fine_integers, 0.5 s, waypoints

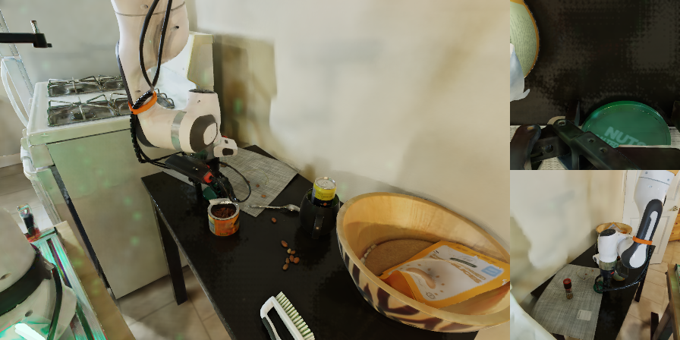R 461 113 0, -1 0 -100, -19 98 0, 88. Camera 108 -429 515, 61 59 -53, 71 -70 4
46069,11305,37,2990,-31157,51,8801

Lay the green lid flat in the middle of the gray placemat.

46748,11357,-274,3030,-31209,136,8837
